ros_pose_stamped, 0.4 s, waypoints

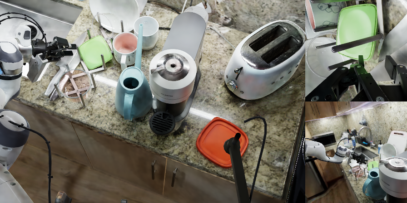R 779 148 44, 40 -76 -51, -13 50 -85, 39. Camera -27 -217 1256, 45 3 -89, 7 -100 0
pose: {position: {x: 0.7788, y: 0.1477, z: 0.0441}, orientation: {x: -0.157, y: 0.854, z: -0.473, w: 0.149}}
gripper: {position: 0.0393}

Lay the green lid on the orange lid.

pose: {position: {x: 0.7930, y: 0.1259, z: 0.0344}, orientation: {x: -0.151, y: 0.854, z: -0.474, w: 0.151}}
gripper: {position: 0.0392}
